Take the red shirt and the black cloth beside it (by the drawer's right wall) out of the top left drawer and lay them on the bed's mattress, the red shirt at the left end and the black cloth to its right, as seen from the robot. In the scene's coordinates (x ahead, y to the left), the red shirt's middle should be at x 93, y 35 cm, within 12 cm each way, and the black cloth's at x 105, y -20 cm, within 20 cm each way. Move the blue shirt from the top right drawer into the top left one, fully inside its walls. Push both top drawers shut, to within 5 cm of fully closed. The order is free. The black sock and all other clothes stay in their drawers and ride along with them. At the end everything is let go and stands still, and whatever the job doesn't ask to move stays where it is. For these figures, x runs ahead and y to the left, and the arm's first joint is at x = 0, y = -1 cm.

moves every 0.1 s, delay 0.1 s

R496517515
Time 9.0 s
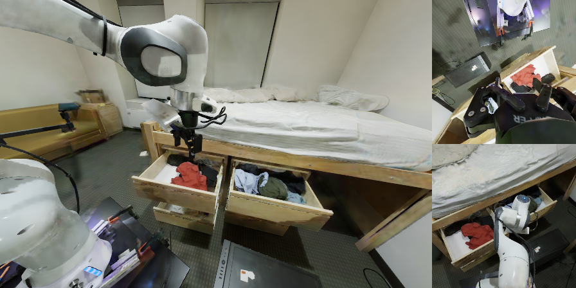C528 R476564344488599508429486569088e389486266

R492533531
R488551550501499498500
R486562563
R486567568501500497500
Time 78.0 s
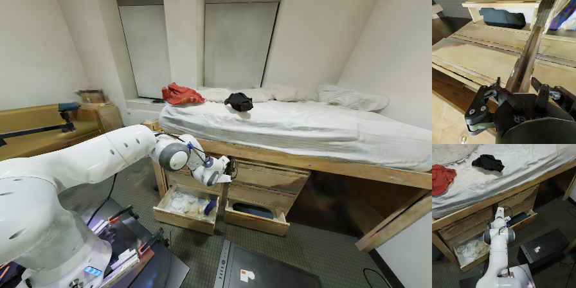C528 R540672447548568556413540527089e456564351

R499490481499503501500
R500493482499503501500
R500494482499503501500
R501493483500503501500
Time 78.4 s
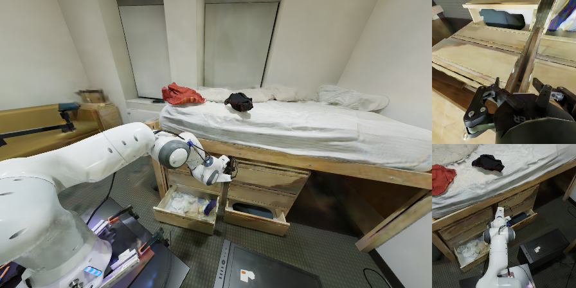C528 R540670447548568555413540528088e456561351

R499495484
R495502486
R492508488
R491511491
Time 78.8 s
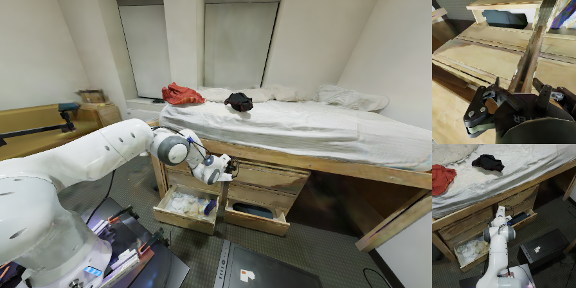C528 R542666444550567555413540530088e456558351

R493510495
R497506499
R500502502
R502500503
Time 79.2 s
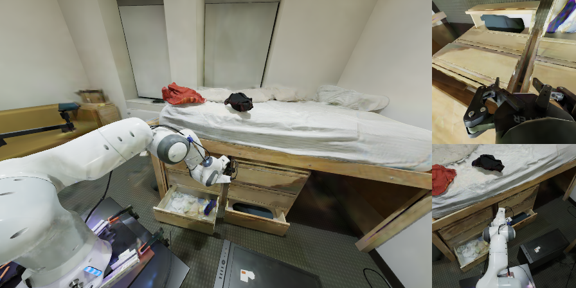C528 R539669442549569554413539529088e456557351

R503500503
R503500503
R503500503
R503500503
R503500503
R502501502
R501502501
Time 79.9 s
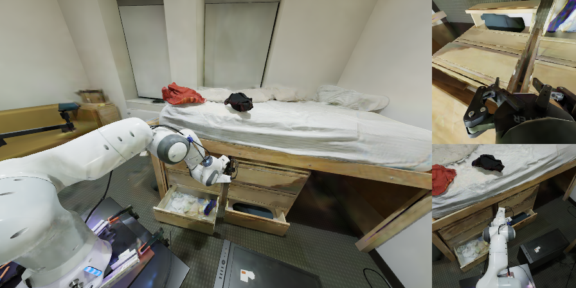C528 R540668442549568554413539530088e456557351

R501503500
R501503500
R501503500
R501503500
R501502500
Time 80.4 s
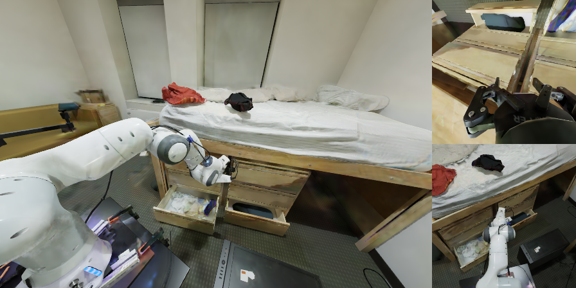C528 R540669443549568554413539529088e456558351

hold
hold
hold
hold
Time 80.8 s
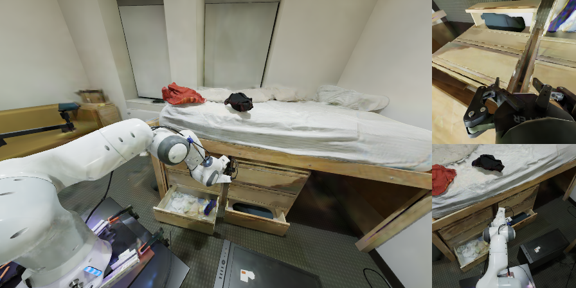C528 R540669443549568554413540529088e456558351

hold
hold
hold
hold
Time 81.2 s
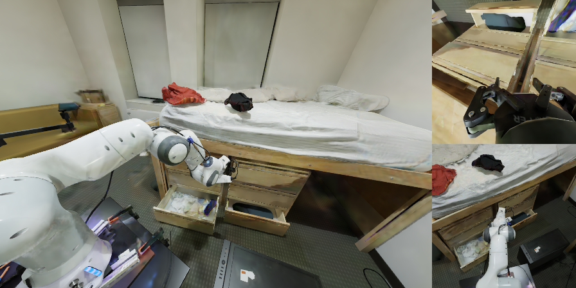C528 R541669442549568554413540529088e456558351

done
